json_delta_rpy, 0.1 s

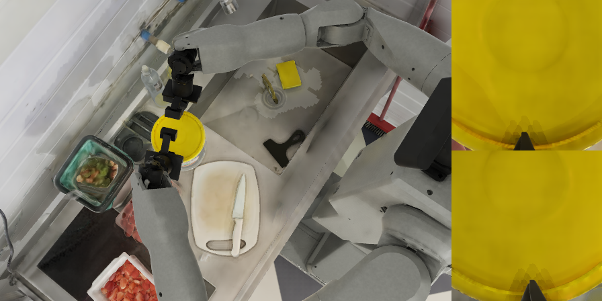R 636 108 391, -15 39 -91, 93 37 0, 0. L 580 244 390, 16 -40 -90, -93 -37 0, 0. Camera 319 330 1499, 12 -18 -98, -82 -58 0

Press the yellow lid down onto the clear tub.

{"right": {"position": {"x": 0.1, "y": -0.4, "z": 2.6}, "rotation": {"roll": -0.5, "pitch": 0.0, "yaw": 0.6}}, "left": {"position": {"x": 1.5, "y": 0.1, "z": 2.3}, "rotation": {"roll": -0.3, "pitch": -0.3, "yaw": -0.2}}}
